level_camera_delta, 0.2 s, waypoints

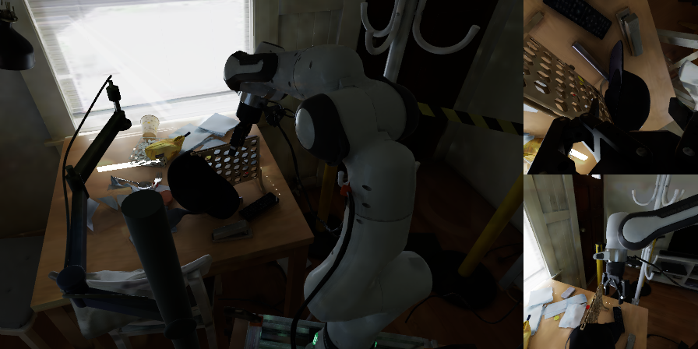R -85 698 907, -34 92 -20, -23 -29 -93, 88. Camera 986, 0 66 75, 100 0 0

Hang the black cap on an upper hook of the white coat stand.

R501502498500500500499
